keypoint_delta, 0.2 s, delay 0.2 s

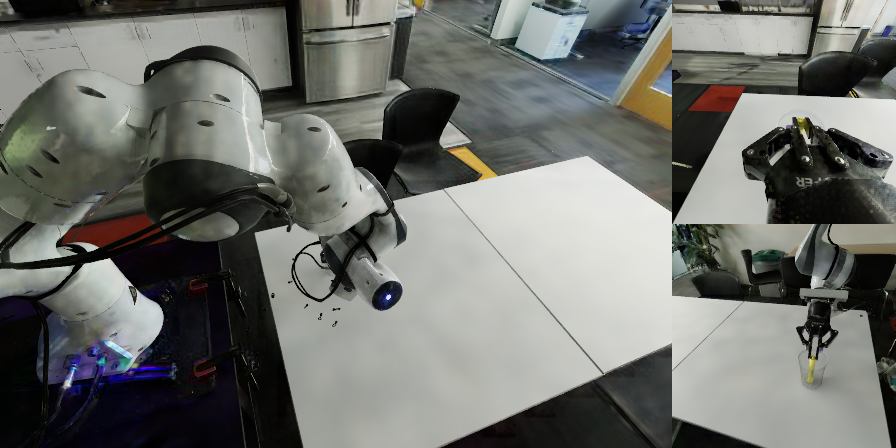R 7 726 614, -30 50 81, 94 0 35, 18. Camera 849, 1 72 69, 100 -1 0

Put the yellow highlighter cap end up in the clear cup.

R500501498514500506487500495
